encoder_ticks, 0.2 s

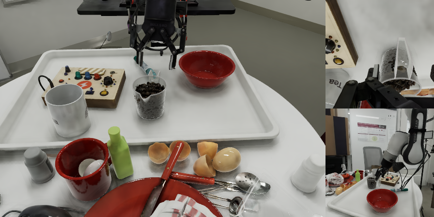R joints 19 43 -21 -135 -13 203 30, 568 -14 97, 42 -9 -90, 17 98 -2, 72. Camera 1119 11 426, -76 -1 -65, -1 100 0
2268,2539,1812,509,1906,4354,2388,72

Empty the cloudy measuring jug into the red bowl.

2247,2583,1829,548,1900,4366,2397,58
